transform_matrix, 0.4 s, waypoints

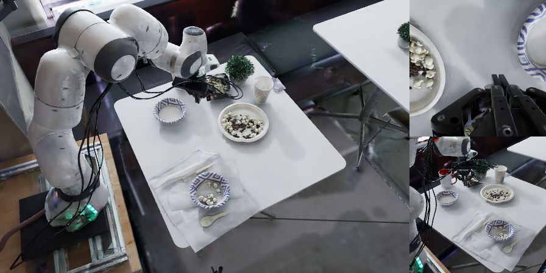R 516 260 98, 2 -3 -100, -75 66 -3, 6. Camera 219 -604 1115, 21 54 -82, 93 -36 0
matrix: -0.659 -0.752 0.017 0.516 -0.752 0.658 -0.026 0.260 0.008 -0.030 -1.000 0.098; gripper: 0.006

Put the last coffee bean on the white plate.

matrix: -0.684 -0.729 -0.004 0.666 -0.729 0.684 0.004 0.187 0.000 0.006 -1.000 0.080; gripper: 0.000
